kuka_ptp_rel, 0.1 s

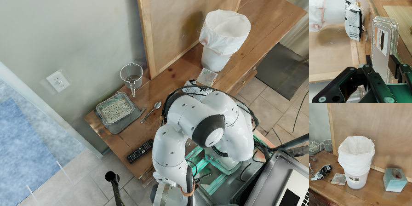R joints 43 36 45 -136 -43 70 96, 145 193 38, 53 -84 -15, -8 12 -99, 33. Camera 9 447 1073, 36 -28 -89, -64 -76 -2

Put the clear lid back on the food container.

PTP_REL {A1 0.40, A2 0.90, A3 -0.67, A4 0.46, A5 -0.24, A6 -0.18, A7 0.33}
GRIP(33.4)
